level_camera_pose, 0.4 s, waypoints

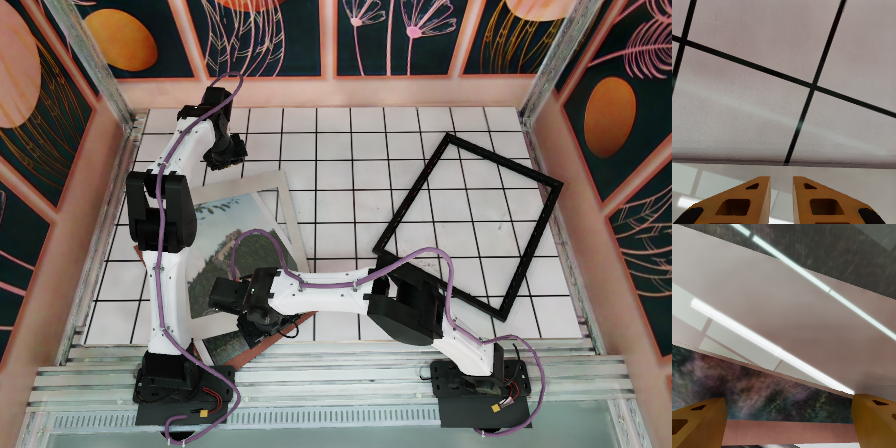R -140 929 277, -9 99 8, 82 3 57, 62. L -263 880 689, -1 95 31, 94 -10 33, 8. Camera 948, 0 87 50, 100 0 0
R465732319491599508582503557062 L434720422499595531594490533008

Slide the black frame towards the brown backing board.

R462734324493599509582501557061 L441723433499594535600500503000
